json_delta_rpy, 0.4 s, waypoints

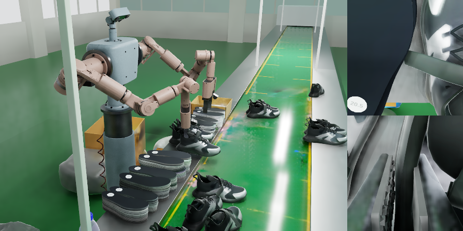R 384 69 105, -2 17 -98, 29 -94 -17, 8. L 429 337 180, -5 0 -100, 0 -100 0, 81. Camera 948 -1676 890, -32 88 -34, 94 34 0

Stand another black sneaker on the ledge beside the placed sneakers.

{"right": {"position": {"x": -80.6, "y": 15.0, "z": -5.5}, "rotation": {"roll": 0.6, "pitch": -0.2, "yaw": 0.6}, "grip": 0.00}, "left": {"position": {"x": -0.3, "y": -0.3, "z": -0.3}, "rotation": {"roll": 0.0, "pitch": 0.1, "yaw": -0.1}}}
